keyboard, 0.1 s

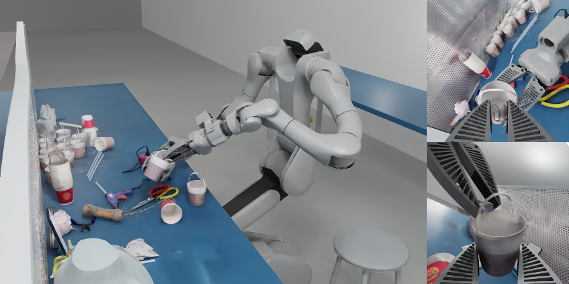R -216 664 1495, -12 -9 -99, -87 -48 15, 66. L -160 608 1502, -83 52 21, 53 59 61, 26. Base. Camera 818, 0 34 94, 100 0 0

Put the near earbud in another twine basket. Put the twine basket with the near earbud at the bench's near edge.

R> x3 L> a2 f2 x3
